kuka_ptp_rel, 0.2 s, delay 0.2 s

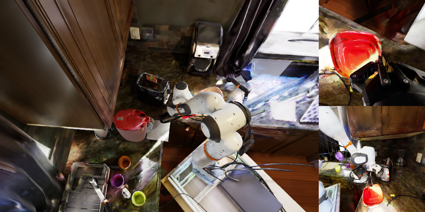R joints -7 -9 -8 -157 -2 149 9, 379 -100 28, -2 0 -100, 37 93 -1, 9. Camera -40 417 1392, 35 -29 -89, -63 -77 0

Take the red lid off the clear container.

PTP_REL {A1 -0.05, A2 -0.11, A3 0.10, A4 0.07, A5 -0.40, A6 -0.32, A7 0.06}
GRIP(2.9)
